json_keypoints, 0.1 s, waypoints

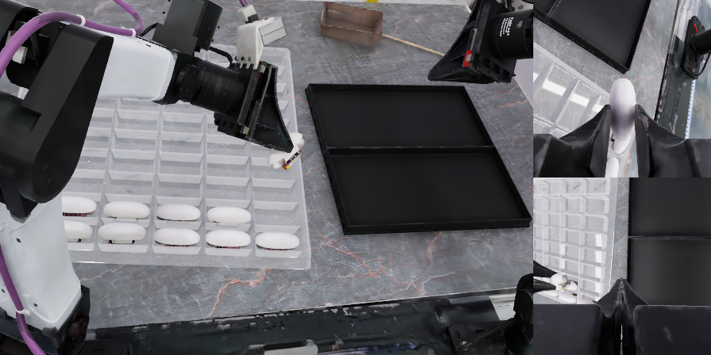R 305 -192 233, 65 37 -67, 5 -89 -45, 0. L 258 16 137, 3 -91 -41, -73 -30 62, 22. Camera -266 190 713, 61 -20 -77, -12 -98 16
{"right": {"points": [226.8, -235.7, 312.9, 304.1, -182.6, 237.3, 305.0, -200.5, 228.3]}, "left": {"points": [255.1, 125.3, 185.4, 242.9, 9.5, 149.6, 273.7, 22.0, 123.6]}}

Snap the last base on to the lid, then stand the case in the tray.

{"right": {"points": [224.9, -248.3, 315.4, 298.7, -220.5, 224.5, 299.2, -240.2, 221.0]}, "left": {"points": [248.5, 114.5, 189.7, 234.5, 11.7, 128.7, 251.5, 16.8, 119.4]}}
